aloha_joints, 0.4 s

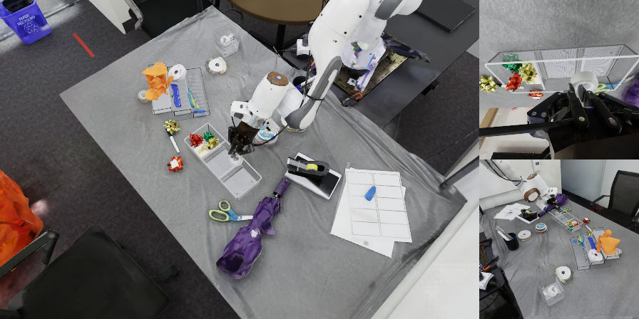R joints 15 44 -13 -103 21 177 -7, 765 6 109, 51 -7 -86, 12 99 -1, 15. Camera 1107 418 1129, -30 -33 -89, -74 67 0
[0.263, 0.765, -0.225, -1.806, 0.366, 3.089, -0.128, 0.17]

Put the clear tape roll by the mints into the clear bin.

[0.090, 0.612, -0.096, -1.987, 0.360, 3.145, -0.265, 0.00]
